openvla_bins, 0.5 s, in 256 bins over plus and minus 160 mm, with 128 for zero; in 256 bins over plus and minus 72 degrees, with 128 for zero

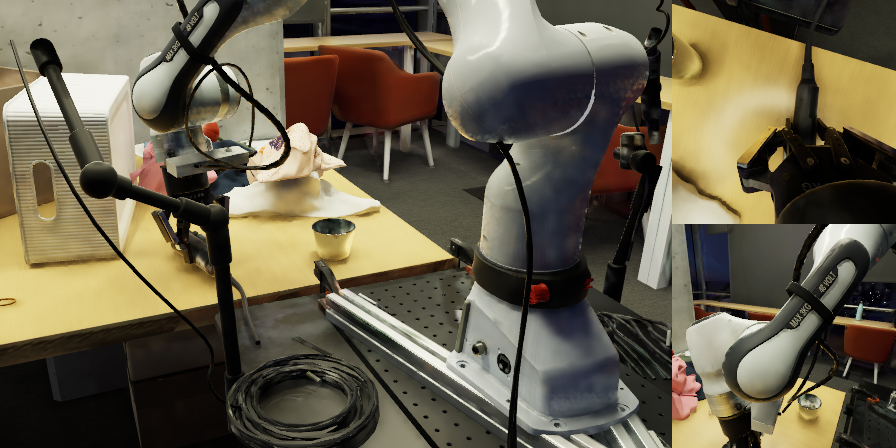R -238 53 1175, 16 97 17, -77 24 -59, 47. Camera 515, 0 -93 -38

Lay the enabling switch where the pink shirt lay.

129 128 128 129 128 127 216
